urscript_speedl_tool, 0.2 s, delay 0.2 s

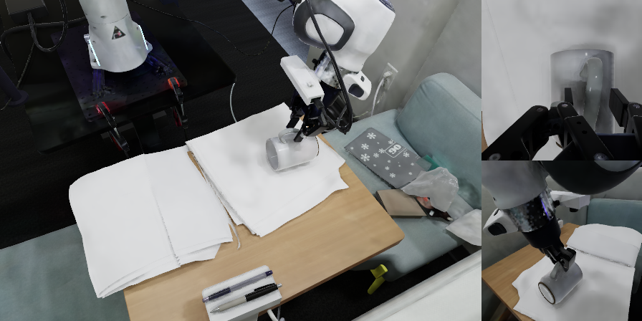R 138 598 556, -35 93 -10, -32 -1 95, 43. Camera 717, 0 79 61, 100 0 0

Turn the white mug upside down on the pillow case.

speedl(in_tool([0.002, 0.000, 0.000, 0.00, 0.00, 0.00]), a=5)
rq_move(142)
